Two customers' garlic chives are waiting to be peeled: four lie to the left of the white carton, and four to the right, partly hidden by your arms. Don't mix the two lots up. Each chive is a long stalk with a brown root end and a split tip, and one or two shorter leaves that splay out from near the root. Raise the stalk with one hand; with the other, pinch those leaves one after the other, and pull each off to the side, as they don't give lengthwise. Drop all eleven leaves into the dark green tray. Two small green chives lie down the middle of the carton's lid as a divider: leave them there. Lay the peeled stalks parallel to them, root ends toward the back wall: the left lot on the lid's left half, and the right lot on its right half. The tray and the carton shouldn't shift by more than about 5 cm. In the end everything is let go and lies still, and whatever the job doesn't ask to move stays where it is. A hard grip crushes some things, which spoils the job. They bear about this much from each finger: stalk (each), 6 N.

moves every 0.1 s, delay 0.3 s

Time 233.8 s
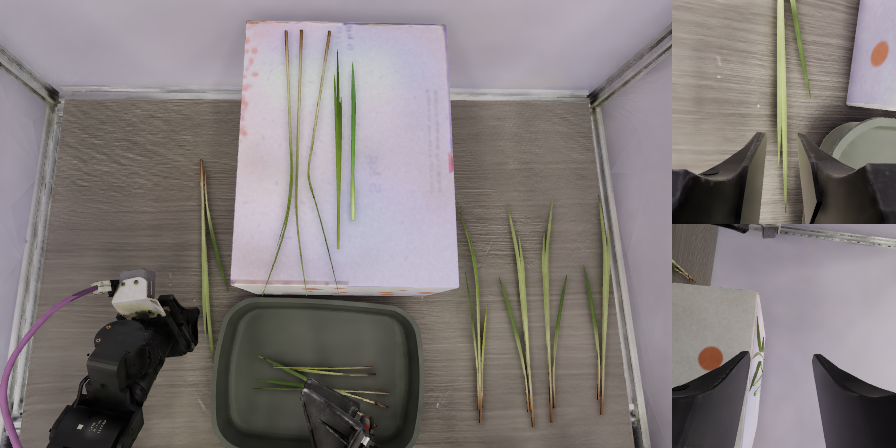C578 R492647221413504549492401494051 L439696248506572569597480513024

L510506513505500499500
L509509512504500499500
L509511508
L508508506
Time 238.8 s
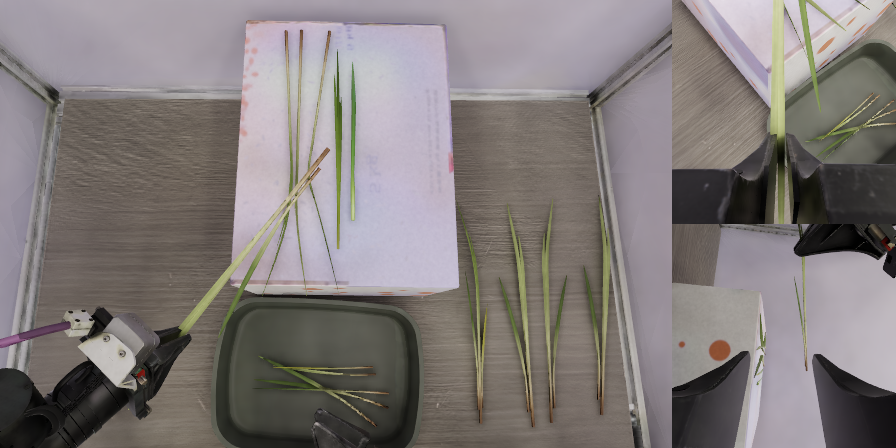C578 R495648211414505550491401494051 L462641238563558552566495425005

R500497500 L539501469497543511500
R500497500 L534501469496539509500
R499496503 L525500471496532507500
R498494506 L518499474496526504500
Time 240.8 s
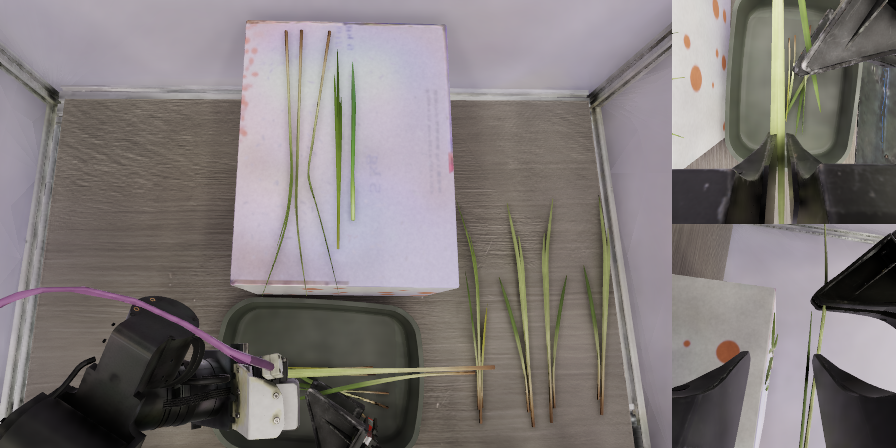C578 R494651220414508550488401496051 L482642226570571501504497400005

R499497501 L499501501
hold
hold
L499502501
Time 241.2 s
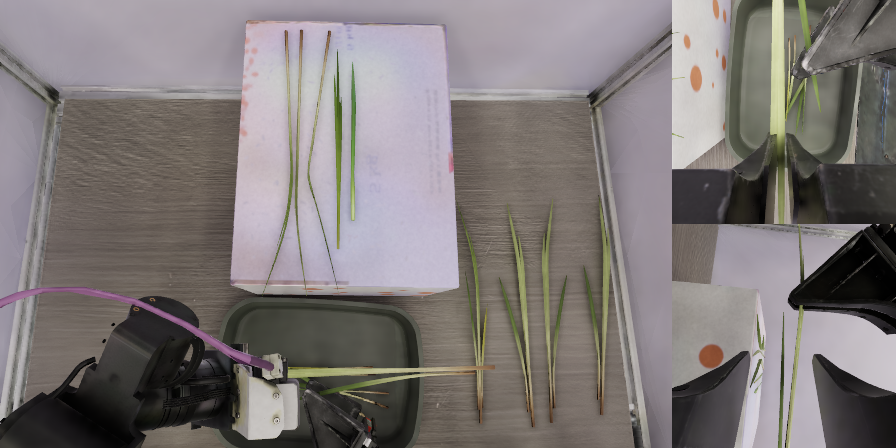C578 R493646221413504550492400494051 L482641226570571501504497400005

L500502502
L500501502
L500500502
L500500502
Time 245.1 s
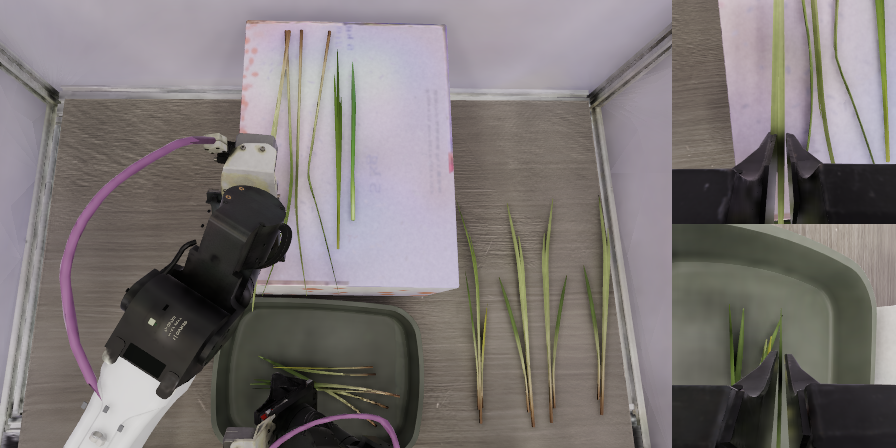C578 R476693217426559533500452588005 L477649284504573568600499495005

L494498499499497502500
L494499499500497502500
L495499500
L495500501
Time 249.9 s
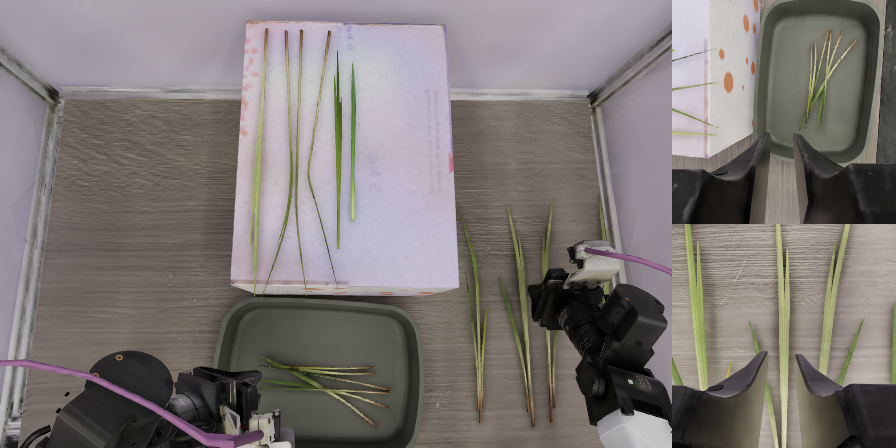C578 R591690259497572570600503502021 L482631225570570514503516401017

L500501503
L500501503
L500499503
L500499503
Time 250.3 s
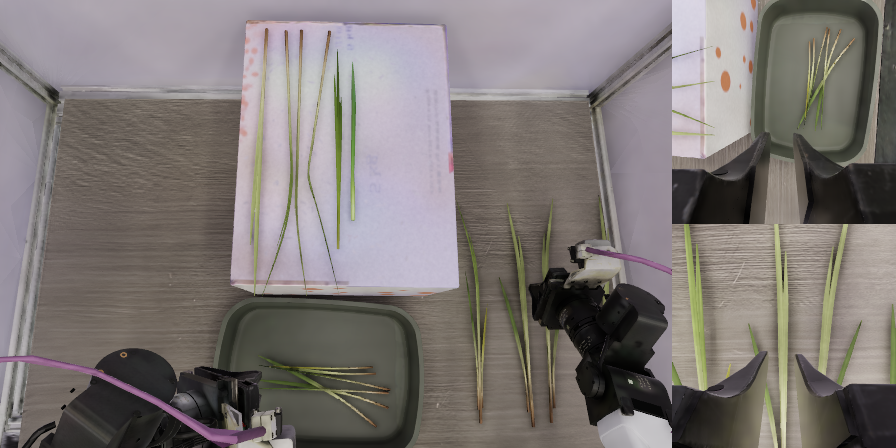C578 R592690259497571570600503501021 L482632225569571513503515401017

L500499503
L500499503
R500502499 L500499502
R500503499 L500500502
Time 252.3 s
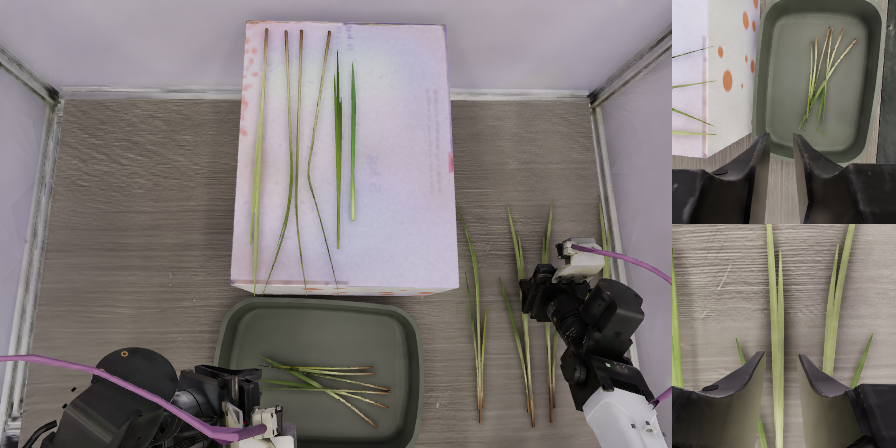C578 R593701262498571570600502501026 L482632225569571514504516401017

R495516502
R495516501
R495513501
R495509501
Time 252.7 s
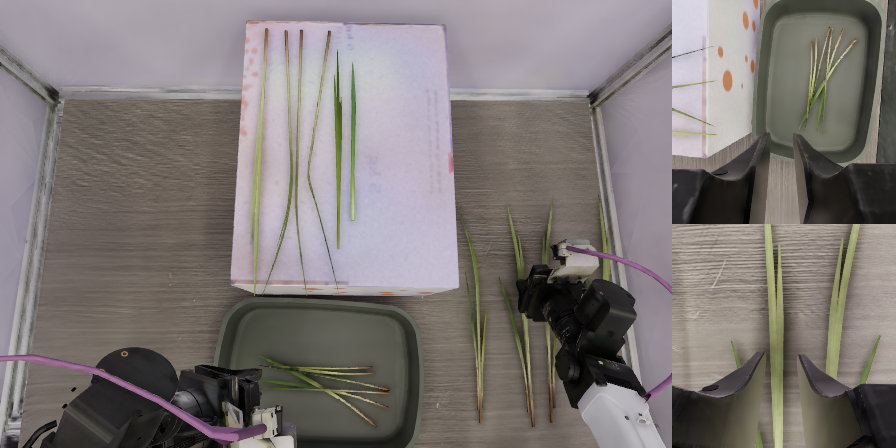C578 R593705262498571571600502501026 L482632225569571514504516401017

R495507501
R495507500
R495508500
R495507499
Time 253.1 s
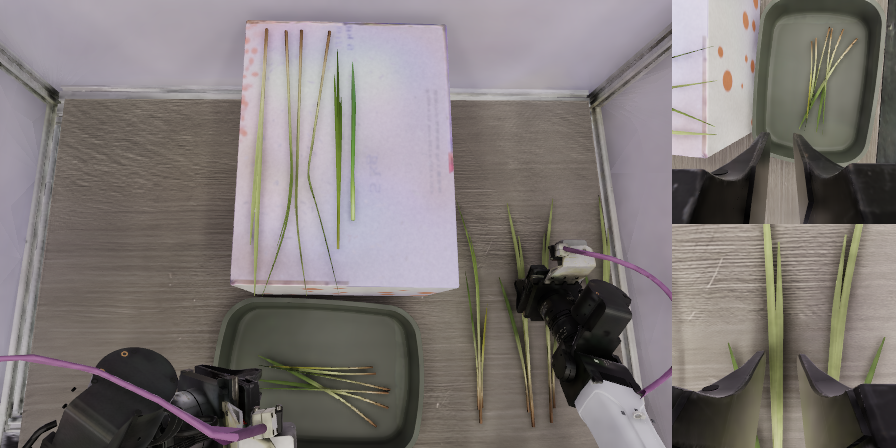C578 R593706263498570571600502501026 L482632225569571514504516401017

R497506499
R499502499
hold
hold
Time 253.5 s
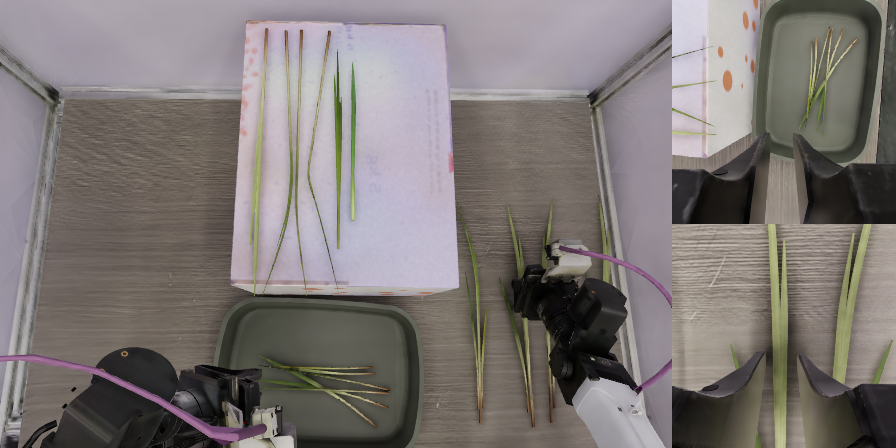C578 R591708263497571570600502502026 L482632225569571514504516401017

hold
R500500500500500500481 L500500500500500500535
R500500500500500500481 L500500500500500500535
R500500500500500500486 L500500500500500500525
hold
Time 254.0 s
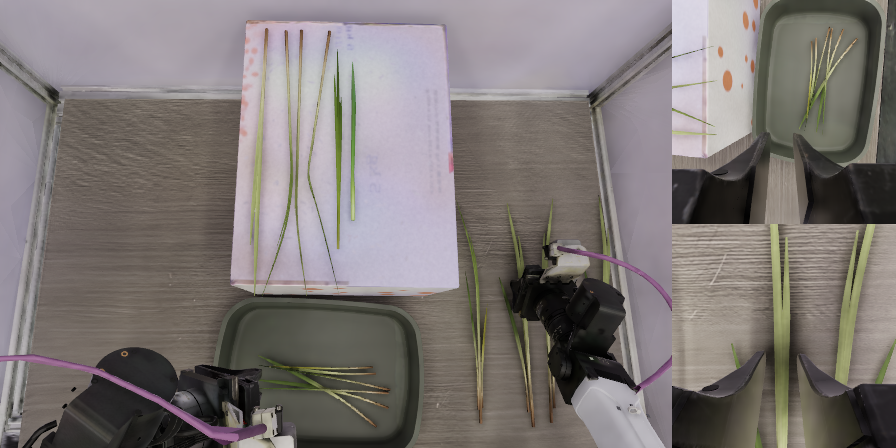C578 R591708263497571570600502502021 L482632225569571514504516401026

hold
hold
R500500500500500500507
R500485500
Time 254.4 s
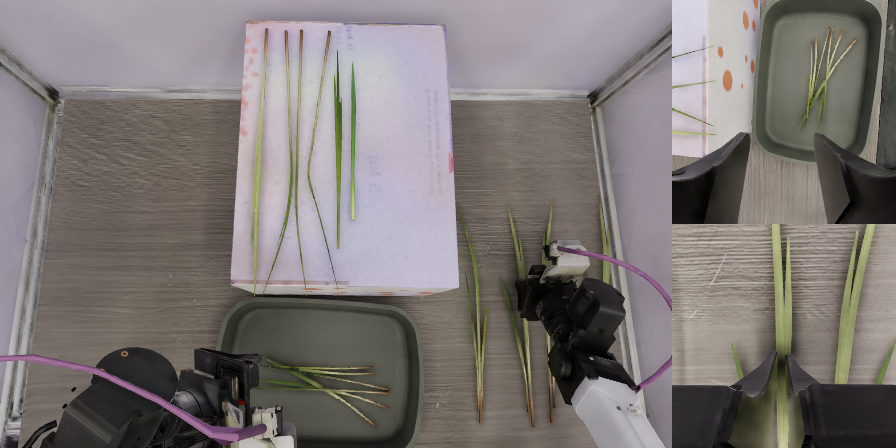C578 R591708262497572570600503502006 L482632225569571514504516401052

R500471500
R499445498501498499500
R499419497504497497500
R497402493509492493500
R494401482511487491500
R490410470510482488500
R487418465510479487500
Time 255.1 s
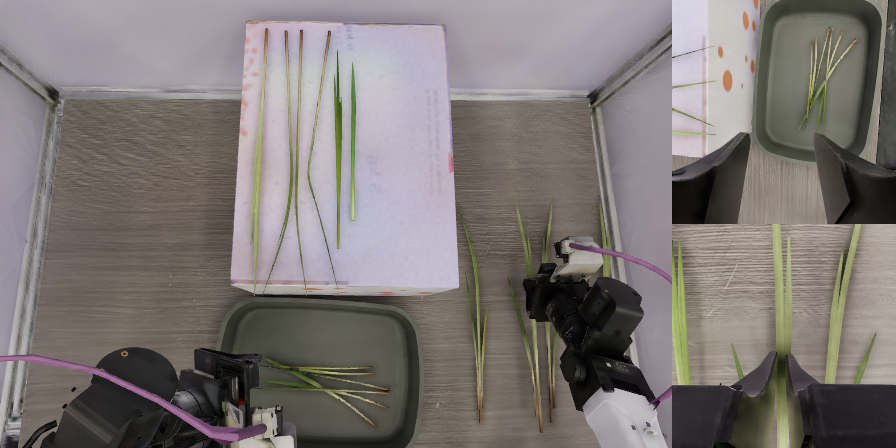C578 R592690263498568573600500503006 L482632225569571514504516401052

R476422464512476484500
R467424464515473481500
R448436466518471479500
R433447469520468478500
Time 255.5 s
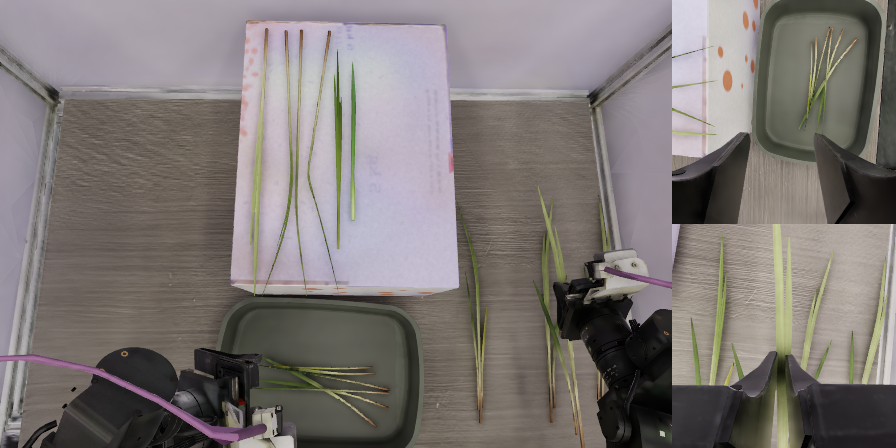C578 R589664256494557582598486517006 L482632225569571514504516401052

R421465473521469477500
R422483476521472477500
R426496481522476476500
R431494488525480476500
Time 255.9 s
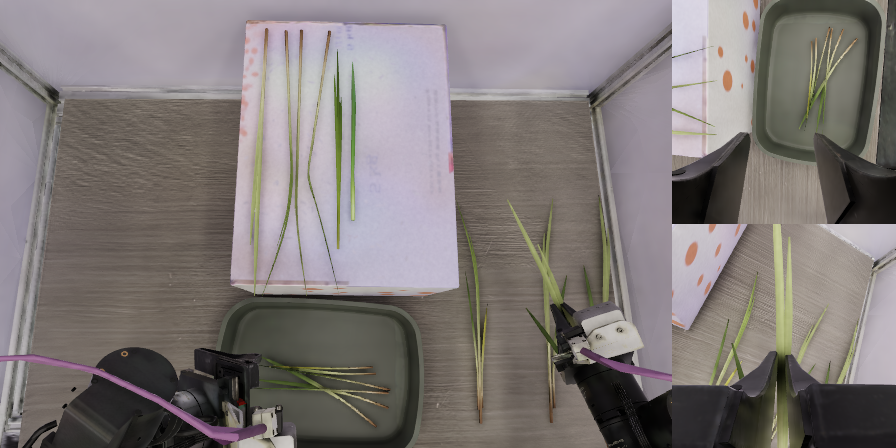C578 R568645246475540588583462541006 L482632225569571514504516401052

R434486492529482477500
R434480494532482479500
R433478496533482481500
R431478496533482481500
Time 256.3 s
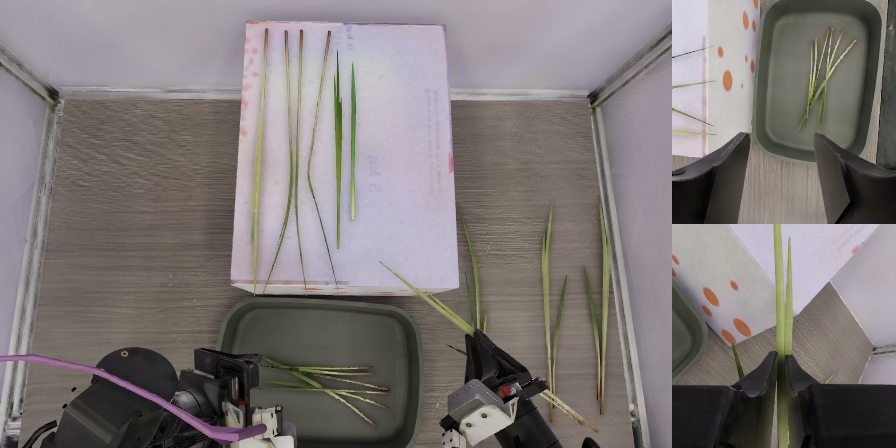C578 R537649236450532580550435557006 L482632225569571514504516401052

R427477495533481482500
R425475493532480484500
R431475493530481486500
R437473493527482489500
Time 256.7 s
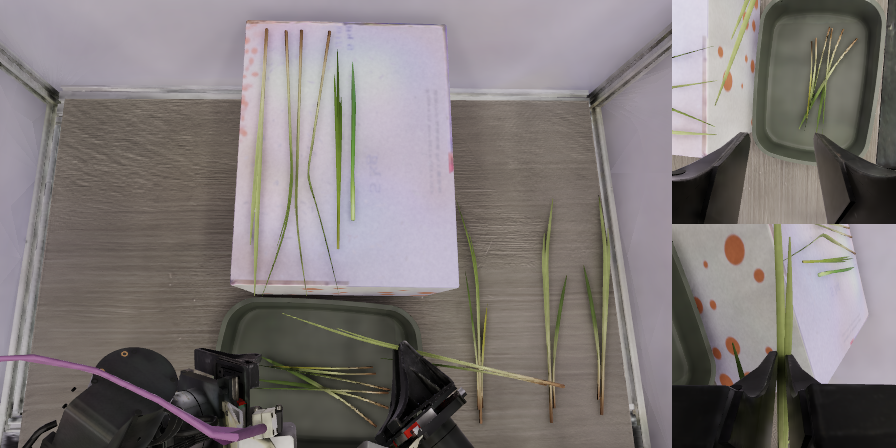C578 R513649232435525572519414547006 L482632225569571514504516401052

R450467495523486494500 L500503503
R458461496520488498500 L500505507
R473461498515492502500 L499511509
R484466499511495504500 L499516510
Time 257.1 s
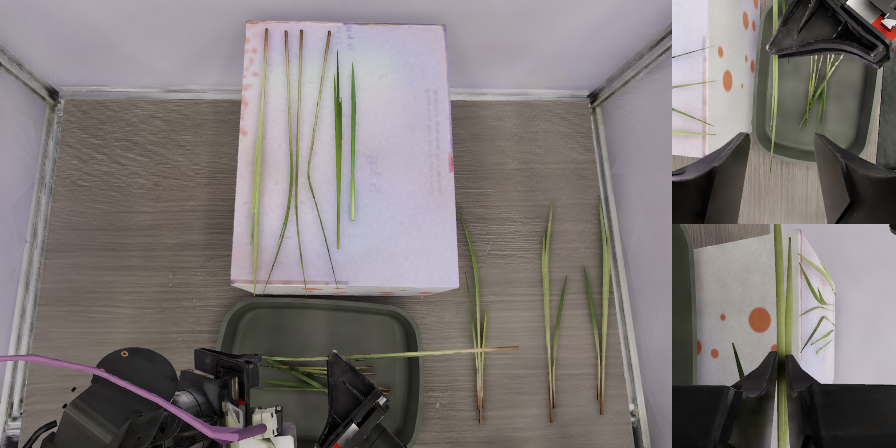C578 R495652230427525564495405531006 L482632226569571514504516401052

R491472500507497505500 L500518508
R493475499505498505500 L500515507
R494477499504498505500 L501508505503501498500
R494478499504498504500 L500503504504502497500
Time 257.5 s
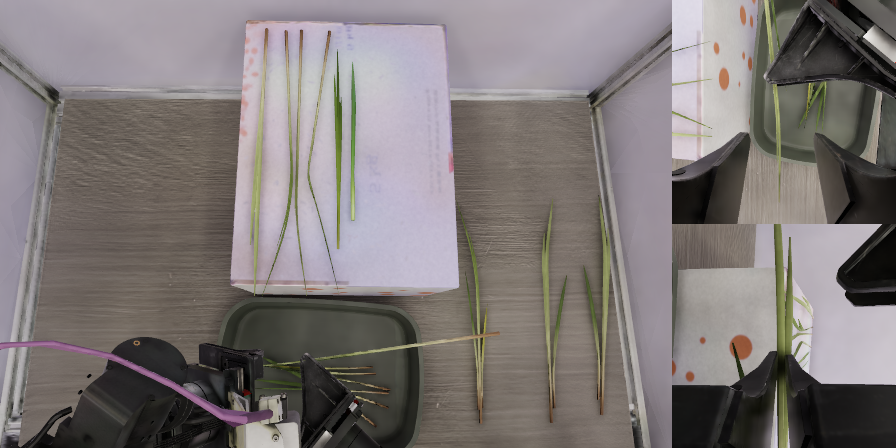C578 R491649229425521562493403524006 L482639227567573512505512401052

R495480500503498504500 L499499502505502497500
R497486500502499503500 L499498499505502497500
R499494500 L499496499504502497500
L499494499504501497500
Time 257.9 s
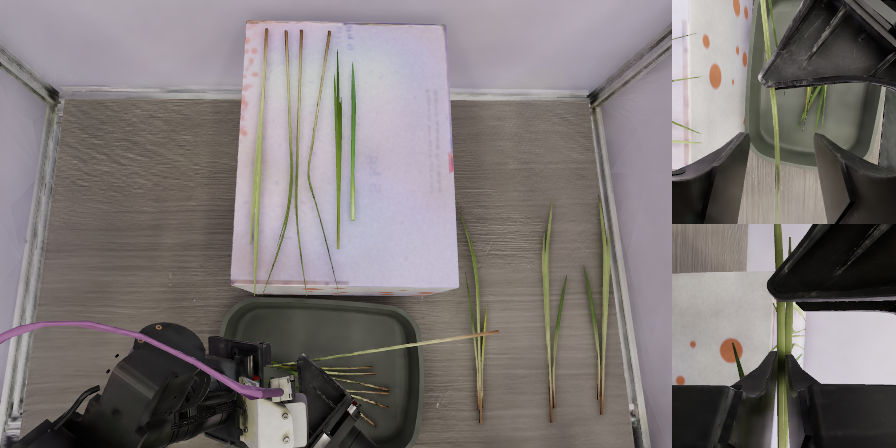C578 R490645229423517562496402521006 L482643228567573512505512401052

L499493500504501497500
L499493499503502498500
L499493499503501498500
L499493499502501498500
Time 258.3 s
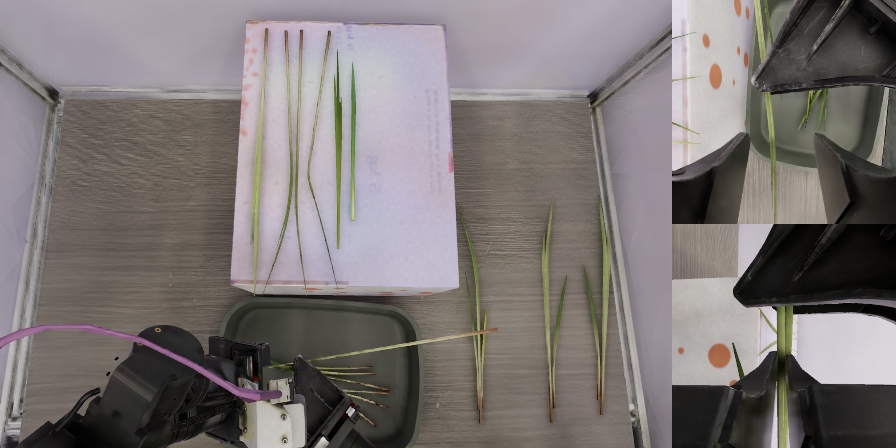C578 R489643229423515562497402520006 L482643228568572513505513401052

L499493499502501498500
L499494499
L500496500
L500498500
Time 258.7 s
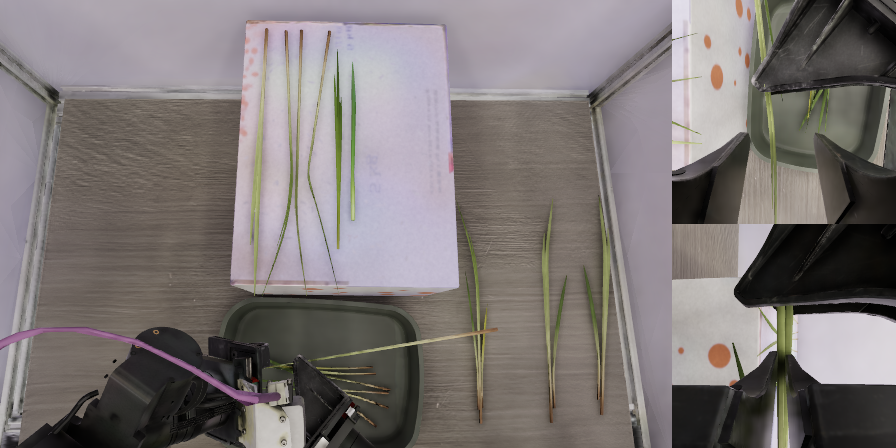C578 R489643229423515562497402520006 L482642228568572514505514401052

hold
hold
hold
hold
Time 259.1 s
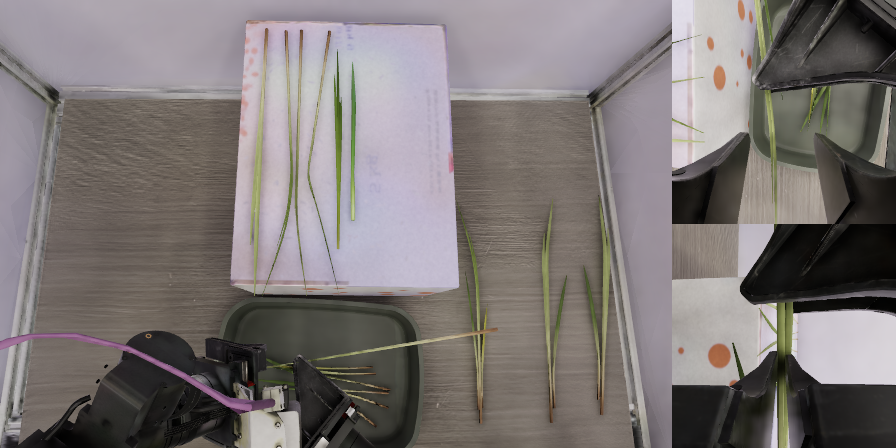C578 R489643229423515562497402520006 L482642228569571514504515401052

L501499503500500500460
L501499505500500500460
L501499505500500500465
L501499504500500500492
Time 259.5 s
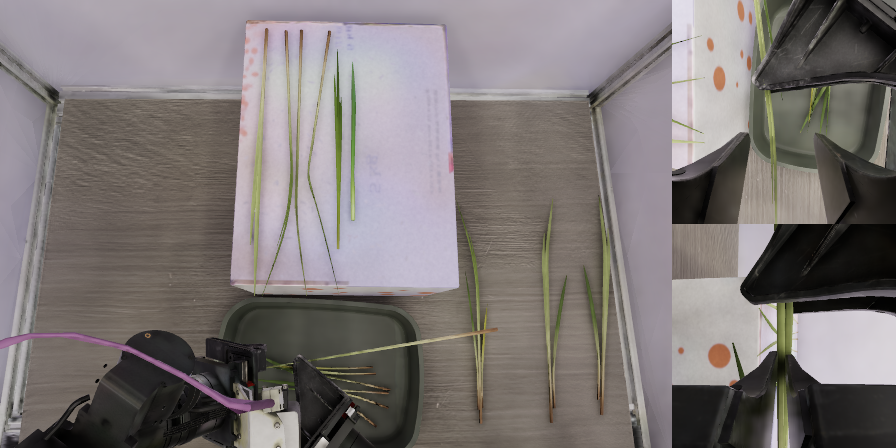C578 R489643229423515562497402520006 L482642228569571514504515401041

L502501502
L502502501
L502502501
L502502501
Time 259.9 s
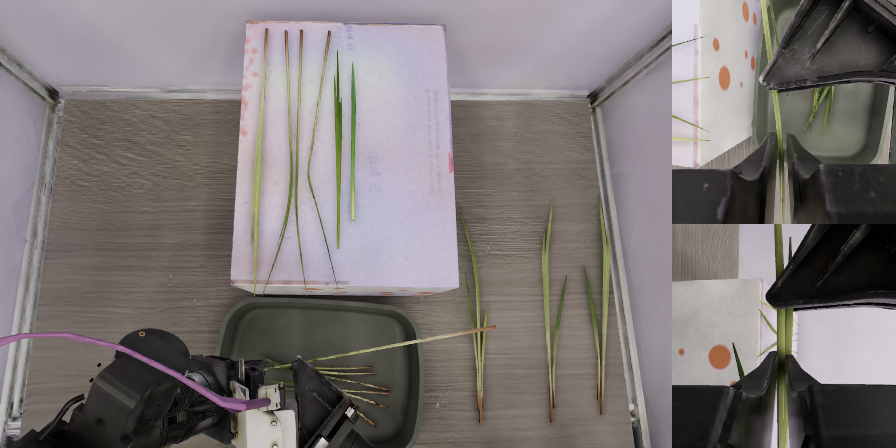C578 R489643229422515561497402520006 L482641229570570515504516401005

L502502501499501501507
L501502501
hold
hold
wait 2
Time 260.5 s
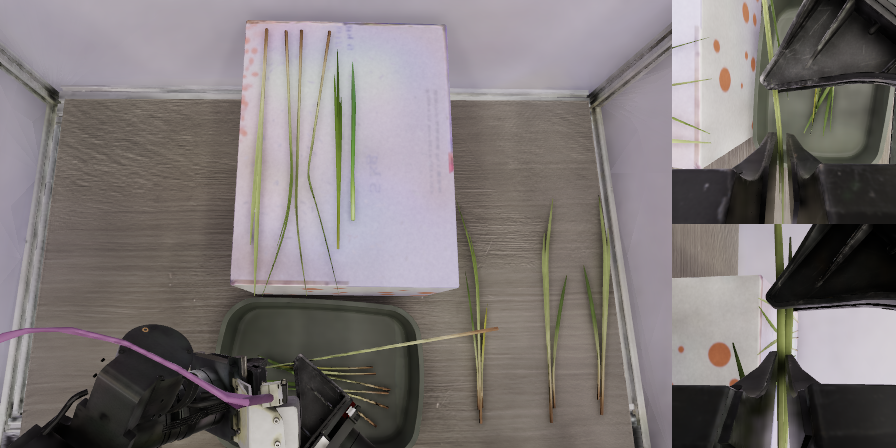C578 R489643230423516562497402520006 L482641229570570514504515401005

hold
R499500499500499500516
R499500499500499500516
R499500499500499500513
hold
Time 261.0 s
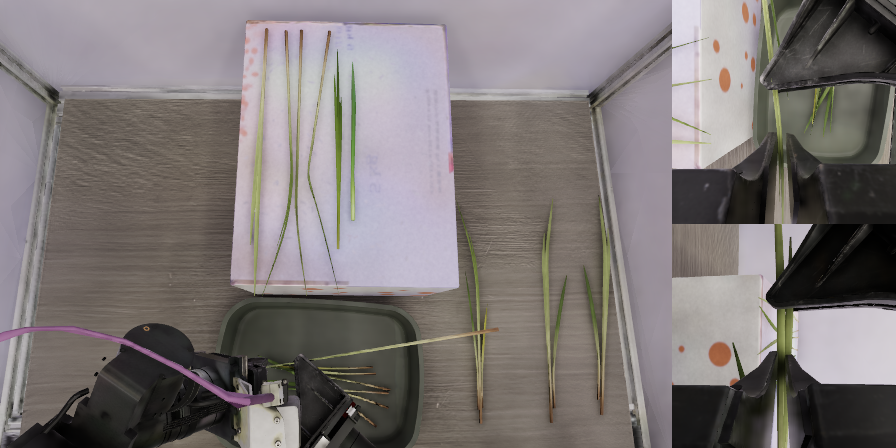C578 R489643229423516562497402521014 L482641229569571514503516401005

hold
hold
hold
R505497487
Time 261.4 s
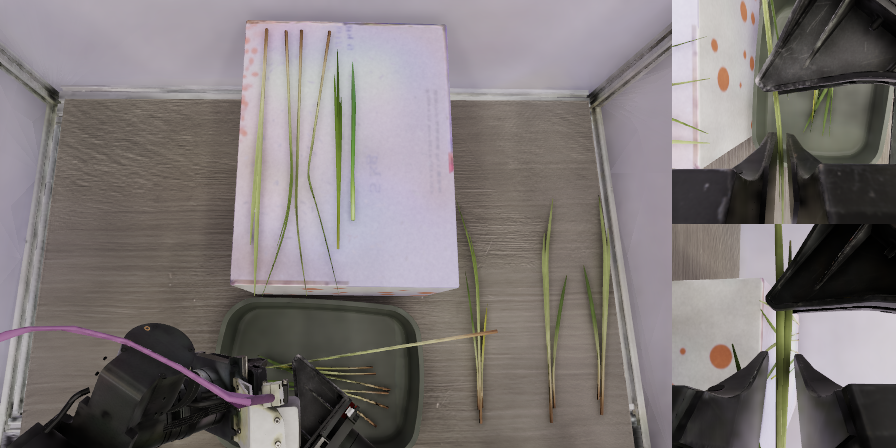C578 R489643229422516561496402521021 L482642229569571513503515401005

R510495473
R515497468506498500500 L501500500497498499500
R519505472511497499500 L502500500494498499500
R521518490514497496500 L504500499488496498500
R516519502517495496500 L505500497482495498500
R512513505517491498500 L505501495476493497500
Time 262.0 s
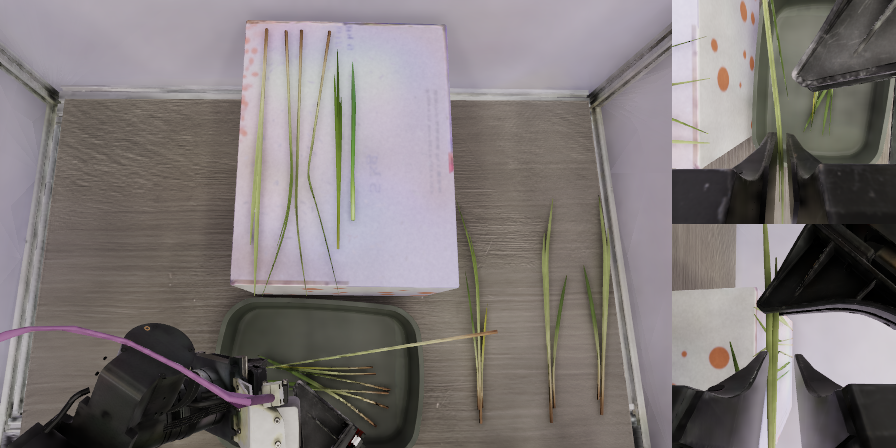C578 R493641220419511558497401516021 L482641229569571513504514401005

R511506505516488501500 L505501492473493496500
R509502499516485503500 L505502489471493496500
R507501493516483504500 L506501487470493495500
R506504489518483505500 L506500486471493495500
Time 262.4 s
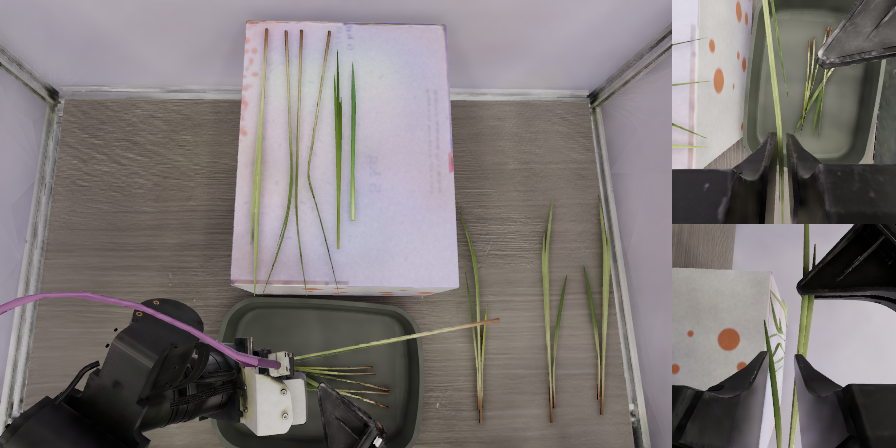C578 R499649222417509555492400504021 L484641231570572504509497400005

R506506488519483505500 L506499486473494495500
R506506487522484506500 L505498487476495496500
R505504487524485508500 L505497488479495496500
R503502486523487507500 L504497489482496497500
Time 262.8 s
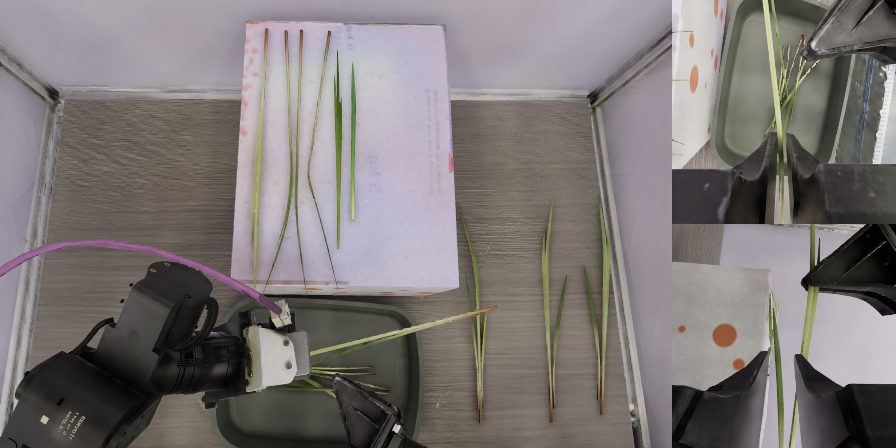C578 R502652222411502546494400492021 L485642230572570494515476404005

R503497485521489508500 L503497489484497497500
R503485486517492508500 L502497491488498497500
R503482489513495508500 L501497493491498498500
R503486492509497505500 L501498493494499498500
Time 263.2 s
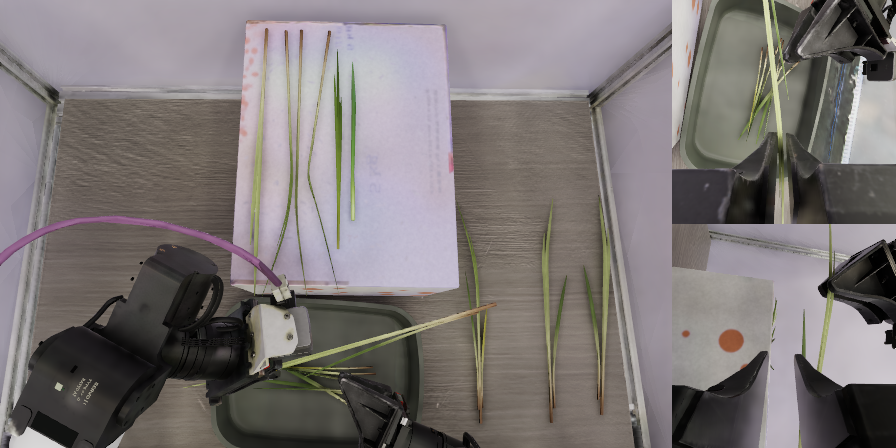C578 R504658221406493534499403476021 L486642229573567486518462409005

R503495495506499502500 L501498494495499498500
R503502498 L501498495495499498500
R503505499 L501499495496499499500
R502506500 L500500496497500500500
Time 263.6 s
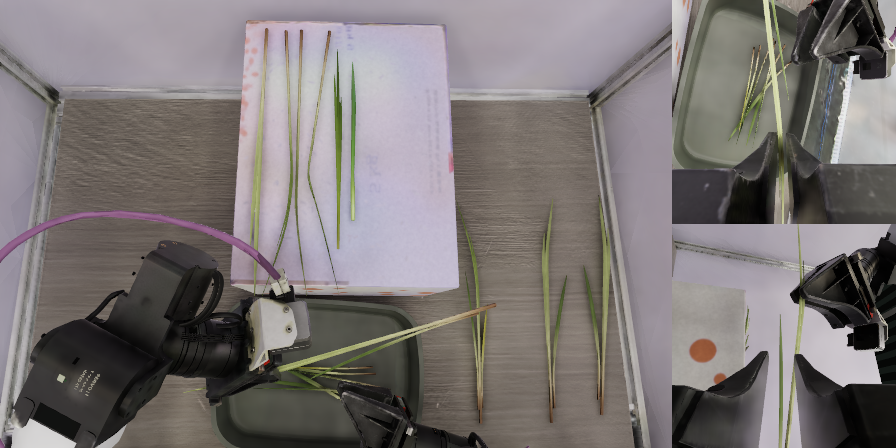C578 R504652219406484529506406468021 L487641228574565485518459411005

R501506500 L500501497
R500504501
R500502501
hold
